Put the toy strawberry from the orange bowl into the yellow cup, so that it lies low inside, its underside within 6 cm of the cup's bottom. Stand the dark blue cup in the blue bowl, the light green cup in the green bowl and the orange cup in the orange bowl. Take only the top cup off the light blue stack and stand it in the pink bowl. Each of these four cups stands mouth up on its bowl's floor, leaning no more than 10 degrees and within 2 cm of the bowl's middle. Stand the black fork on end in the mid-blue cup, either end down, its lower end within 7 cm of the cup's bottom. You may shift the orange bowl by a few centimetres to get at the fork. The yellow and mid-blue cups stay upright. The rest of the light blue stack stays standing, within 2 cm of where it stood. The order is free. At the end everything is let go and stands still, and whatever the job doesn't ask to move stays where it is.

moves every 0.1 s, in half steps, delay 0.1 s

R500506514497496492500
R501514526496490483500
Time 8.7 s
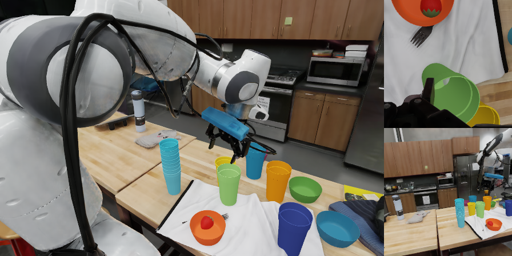C526 R518605407472596507428474565088e459510316

R504524544493484473460
R505532555490482465460
R504528544492486474460
R504526544492488474468
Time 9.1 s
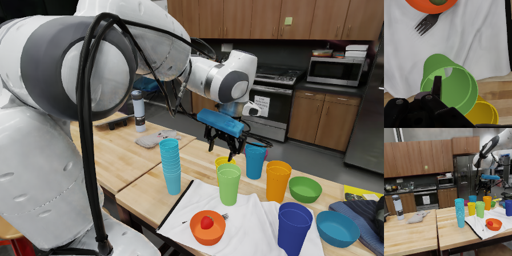C526 R518608412482598503421484559070e459510318

R509524538494490475477
R512520538493490473487
R509514530495492479500
R507512527496494483500
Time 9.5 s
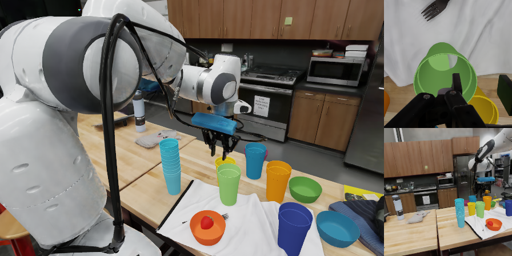C526 R518611417493600499416495554041e459510322

R509510523497496485500
R510508525498496484500
R508508526498496484500
R506508525497496485500
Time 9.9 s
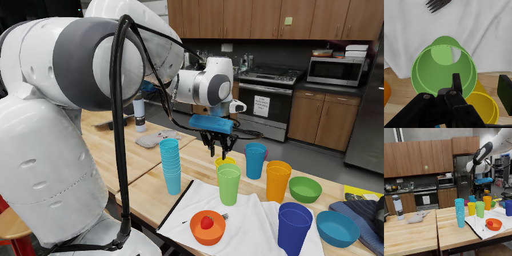C526 R519613420500600497414501551041e460511324

R506510525497496485500
R508508521498496487500
R508504519498498490500
R508502514500500493500
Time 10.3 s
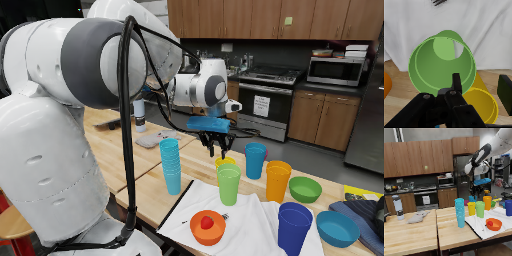C526 R519615422505600496413506548041e460511325

R508498511501500494500
R507496510
R507496510
R506498508
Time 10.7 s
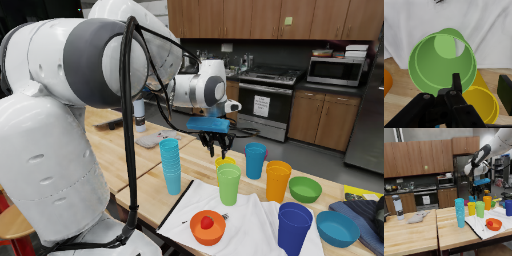C526 R519615423506600496412507548041e460511326

R503500505
R502500503
hold
hold
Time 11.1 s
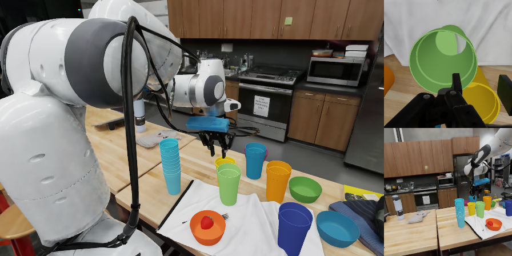C526 R519615424508600496413509548041e460511326

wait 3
R500520500
R500538500
R500562500497500500500
R499578498
R498580497
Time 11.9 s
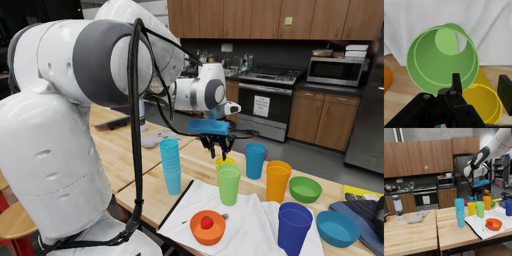C526 R520619425508600496413509548041e462511328

R497574495
R495558493
R496544491
R496530491
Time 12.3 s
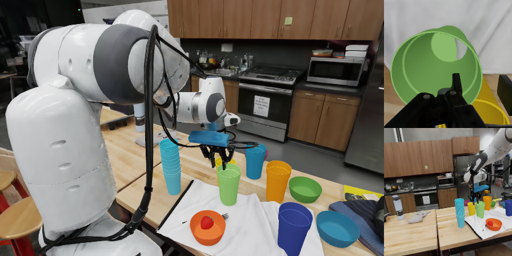C526 R520630425508600494413509548041e464513333

R496522491
R496516491
R496514491
R495510489502502499460
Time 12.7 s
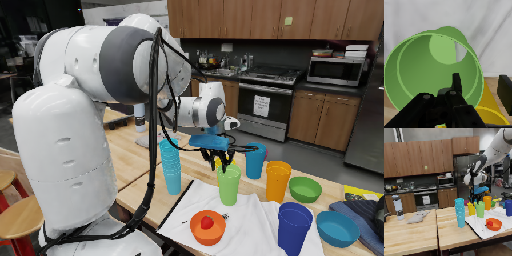C526 R520633425508600495413509548041e465513335

R496508488502502499460
R496506488500500500462
R496504488500500500472
R495504489500500500481
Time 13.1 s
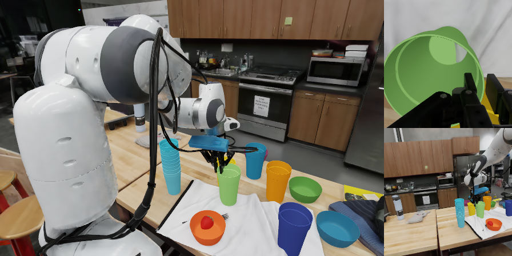C526 R520633425508600495413510548014e465513335

R495502489500500500491
R496502491
R496502491
R496502491
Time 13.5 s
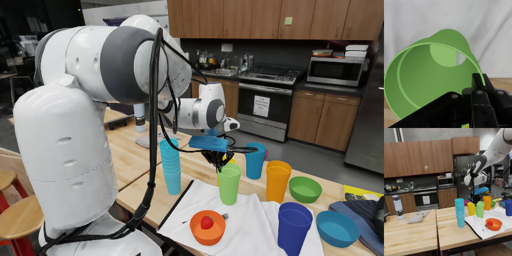C526 R520634425508600495413510548003e465513335

R496500491
R496500491
R497500492
R497500495
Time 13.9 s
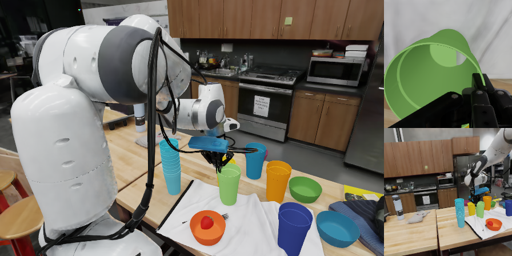C526 R520634425508600495413510548003e465513334

R499464498
R500428500
R500380500
R501342504
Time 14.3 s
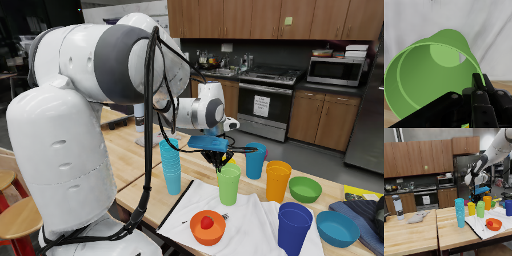C526 R519631423508600494413510548003e464512332

R507320510
R512314511
R539332514502500503497
R563350517501500504497
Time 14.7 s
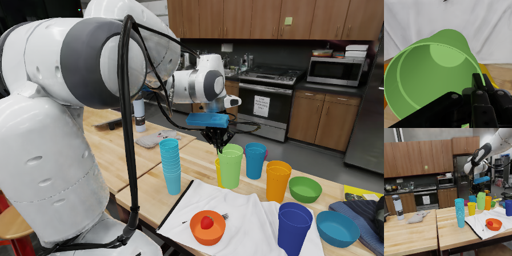C526 R521608423510599495414511550003e460511325

R583388520499502506497
R590418524499502506497
R594446529497500507497
R596464533497500507497
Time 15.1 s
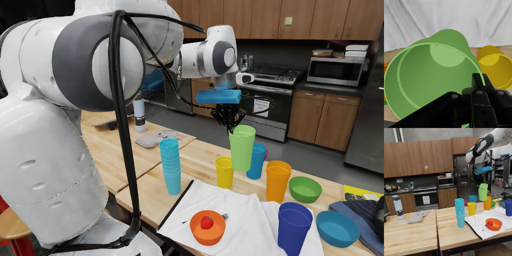C526 R532591422511599495416512553003e461511324

R599470536499500508497
R600470535499500508497
R599468536500500507497
R599466536500500507497
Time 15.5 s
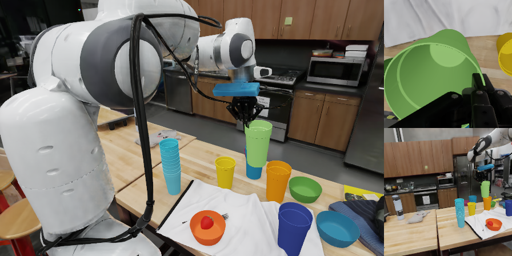C526 R546587423511599494418513556003e466512331

R597466537501500509497
R597466537501500509497
R597466537501500509497
R600468537501500509497
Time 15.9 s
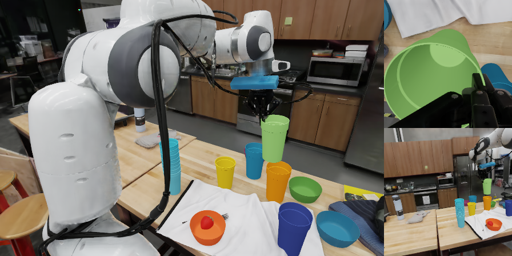C526 R559583423511599493420513558003e472515338

R600472537501500509497
R601476539503500508497
R604488540503500508497
R604496540503498508497
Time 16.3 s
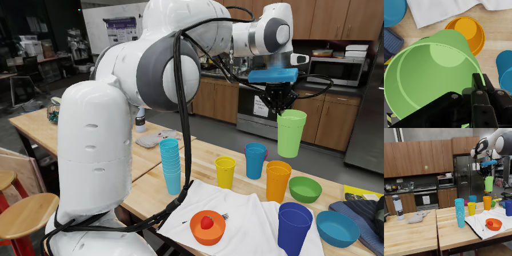C526 R573580424511599493422513561003e480520346

R600516537503498508497
R595532538503498508497
R581554536503496508497
R569570535505496507497
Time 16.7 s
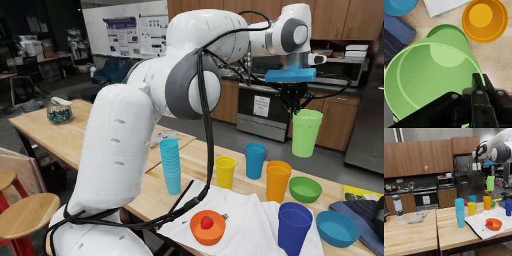C526 R587582426510599492424513564003e489528353

R551582530505494507497
R540586528506494505497
R527588528508494504497
R517592525508494504497
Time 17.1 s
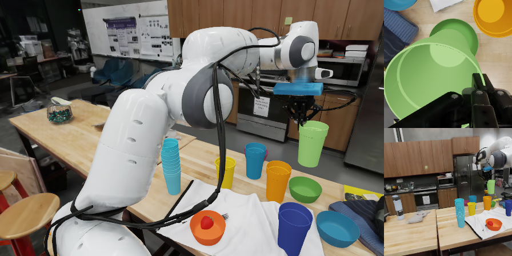C526 R594594427509599490425513565003e495535357

R508566519508494504497
R503562515508494504497
R502556516508494504497
R499556516508494504497
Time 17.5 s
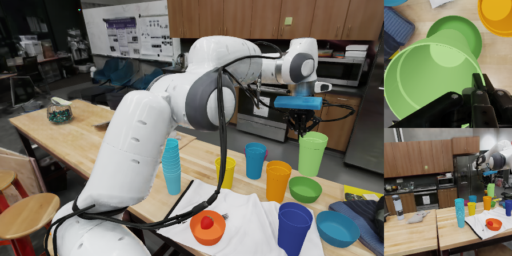C526 R595605428509599490425513564003e496536358

R497544517508494504497
R497540517508494504497
R497534520508494504497
R497532520508494504497
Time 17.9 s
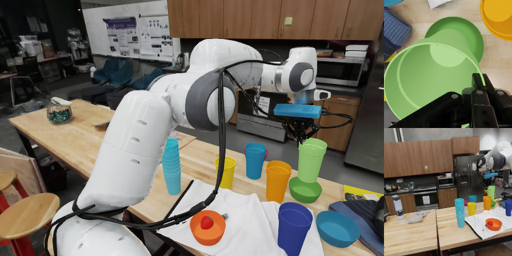C526 R596611428509599490424513564003e496536358

R497530520508494504497
R497528520508494504497
R498528521508494504497
R498528521508494504497
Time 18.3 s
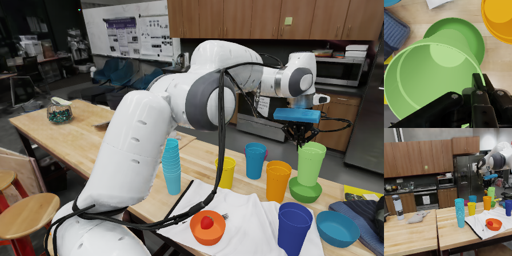C526 R596615427509599490424513564003e496536358

R496526522508494504497
R496520522508494504497
R499514523508496504497
R499510523508496504497
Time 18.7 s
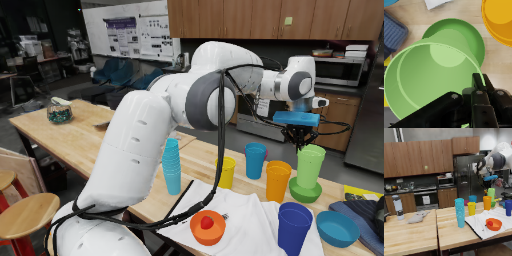C526 R595617427509599490424513564003e496537359

R499508523508496504497
R499508523508496504497
R499508523508496504497
R501506519505494504497
R502504513504496502497
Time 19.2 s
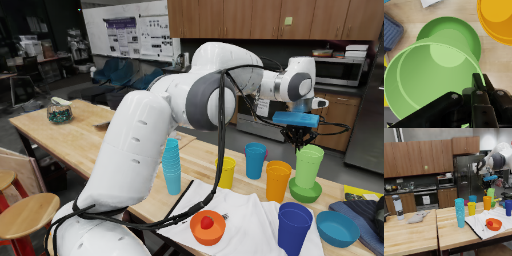C526 R595618429508599492424511564003e496537359

R504500509
R506498505
R507498503
R506498501
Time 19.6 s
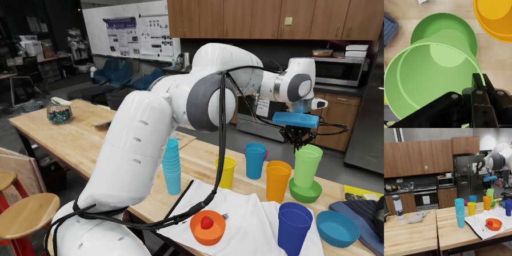C526 R595619430508600494423510563003e497537359

hold
hold
hold
R498500497
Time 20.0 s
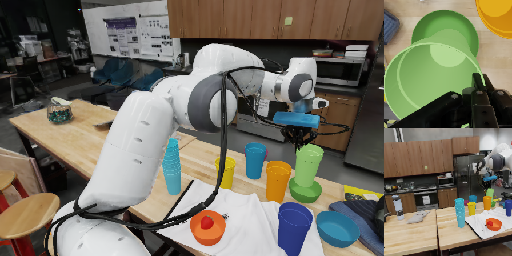C526 R596619430508600494423510563003e497538359

R496500498
R496500498
R496500498
R496498498
R498498497
R508516494
R520534493
R520554493
R520568498
R518564505
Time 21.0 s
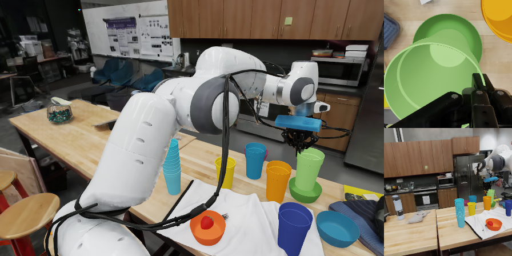C526 R597623429506600493423509563003e499539360

R513554508
R509538509
R505526507
R503516505
